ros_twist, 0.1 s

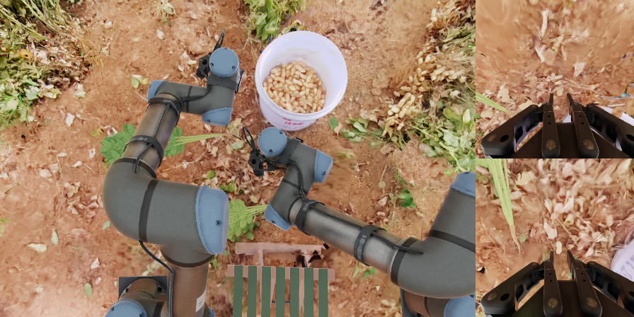R 401 -34 85, -13 -29 -95, 98 12 -18, 26. L 662 156 101, 6 -5 -100, 80 -60 8, 26. Camera 270 158 1304, 14 -2 -99, -3 -100 1

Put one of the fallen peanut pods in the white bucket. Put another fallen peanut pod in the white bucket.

right_twist: {linear: {x: 0.000, y: 0.000, z: 0.000}, angular: {x: 0.00, y: 0.00, z: 0.00}}
right_gripper: {position: 0.026}
left_twist: {linear: {x: 0.001, y: -0.007, z: -0.019}, angular: {x: 0.01, y: 0.02, z: 0.00}}
left_gripper: {position: 0.026}
